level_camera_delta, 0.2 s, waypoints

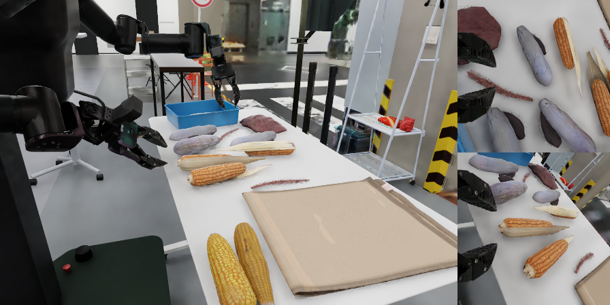R -182 359 813, 64 59 49, 11 56 -82, 57. L 7 313 1179, 21 91 -34, -97 23 0, 36. Camera 426, 0 40 92, 100 0 0

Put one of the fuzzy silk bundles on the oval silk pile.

R499500502500499499499 L505508501512518511499
